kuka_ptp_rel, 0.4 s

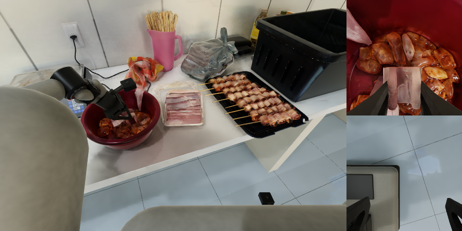R joints 47 31 9 -119 17 49 -1, 236 -282 -252, 29 -1 -96, 0 -100 1, 89. L joints -33 68 -36 -111 29 39 -44, 521 239 88, 25 -43 -87, -86 -52 0, 35. Torso joints 687. Base. Camera 66 60 541, 70 1 -71, 0 -100 -1

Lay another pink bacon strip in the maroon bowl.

L: PTP_REL {A1 1.82, A2 2.35, A3 -0.35, A4 0.14, A5 -0.58, A6 -2.11, A7 0.07}
L: GRIP(30.9)
